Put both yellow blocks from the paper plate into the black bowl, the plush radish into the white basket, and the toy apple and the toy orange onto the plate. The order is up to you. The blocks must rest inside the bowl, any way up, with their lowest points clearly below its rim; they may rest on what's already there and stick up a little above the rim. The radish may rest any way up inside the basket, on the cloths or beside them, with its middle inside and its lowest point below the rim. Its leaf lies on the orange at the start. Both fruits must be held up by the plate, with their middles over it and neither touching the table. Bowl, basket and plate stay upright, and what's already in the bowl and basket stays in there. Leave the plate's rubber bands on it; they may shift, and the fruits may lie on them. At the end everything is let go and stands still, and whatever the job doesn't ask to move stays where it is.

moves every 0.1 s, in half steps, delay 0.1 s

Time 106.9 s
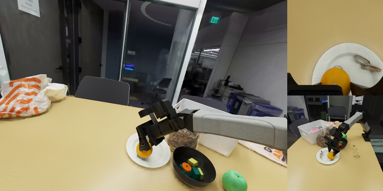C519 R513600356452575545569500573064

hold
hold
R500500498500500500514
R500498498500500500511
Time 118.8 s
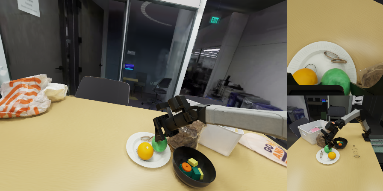C519 R532597368460576552579500561062

R500498500500498500514
R500496500500498500512
R500494500500498500512
R500494500
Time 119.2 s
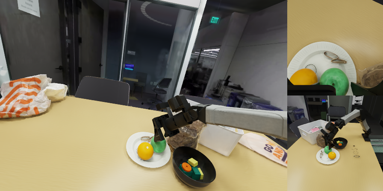C519 R532596368460575552579500561075

R502474498
R502454496500498500500
R507418493504498502500
R512392485504498502500
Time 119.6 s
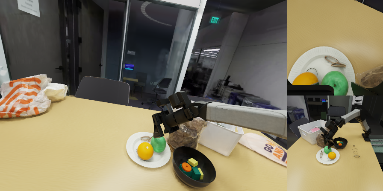C519 R530590371458572555579500561074

R526378453
R535356428
R544368401495498495500
R546384387493500493500
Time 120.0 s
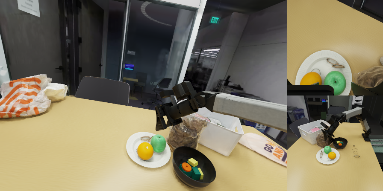C519 R532576366457571555579500561074

R545418397491500493500
R546458407487500490500
R542496433485502488500
R540514453486502486500
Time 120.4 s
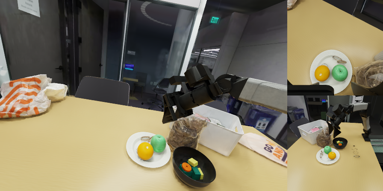C519 R533563356456570556579500562074

R533514464487502488500
R528506467489500491500
R526502471491500493500
R524502471493500493500
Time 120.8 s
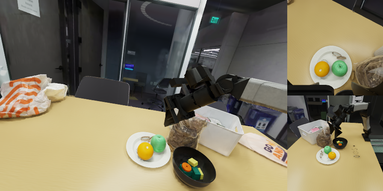C519 R535565355458573554579500561074

R521498476495500495500
R514492482
R507486491
R502488496
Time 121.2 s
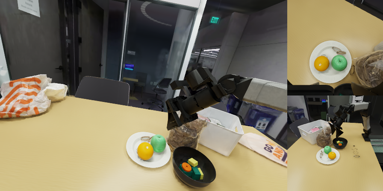C519 R538565351460576552579500561074

R500496500
R498504502
R498508502
R498506502
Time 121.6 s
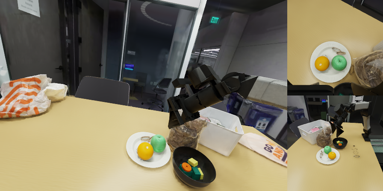C519 R538564351460575552579500561074

R498504502
R496502503
R496502503
R496502503
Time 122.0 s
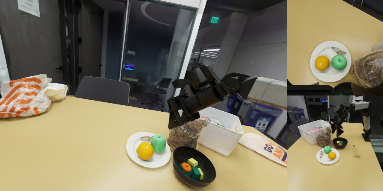C519 R538564351460575552579500561074

R496502503
R496502503
R498502504
R498502504
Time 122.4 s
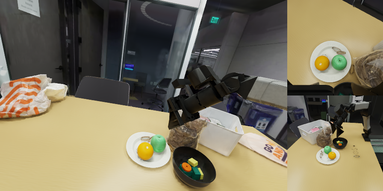C519 R538564351460575552579500561074

R498502504
R498500504
R498500504
R498500504
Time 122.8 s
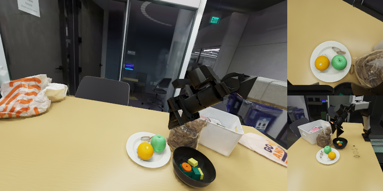C519 R538564351460575552579500561074

R498502504
R498500504
R498500504
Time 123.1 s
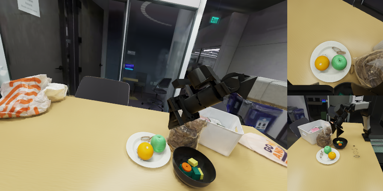C519 R538564351460575552579500561074

R498500504
done
